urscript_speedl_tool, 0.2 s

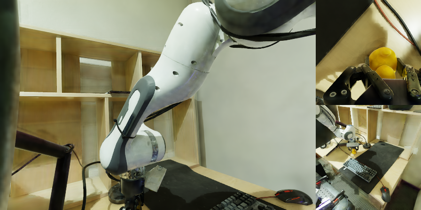R -96 364 516, -1 100 0, -26 -1 -97, 58. Camera 377, 0 -6 100, 100 5 0

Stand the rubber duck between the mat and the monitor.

speedl(in_tool([0.000, -0.002, 0.003, 0.00, 0.00, 0.00]), a=5)
rq_move(201)
